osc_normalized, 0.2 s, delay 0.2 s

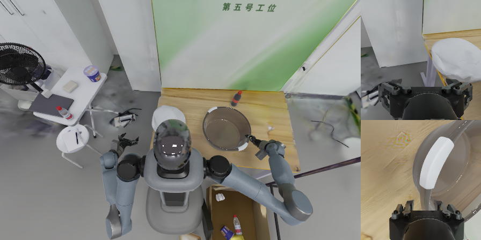R 317 -544 127, 61 16 -78, 44 75 50, 48. L 305 328 143, 79 -23 -57, -26 -96 2, 103. Camera -176 -24 1310, 47 0 -88, 3 -100 2

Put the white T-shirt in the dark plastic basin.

[0.024, 0.160, 0.176, 0.134, -0.039, -0.069, -0.03, 0.000, 0.000, 0.000, 0.000, 0.000, 0.000, -1.00]
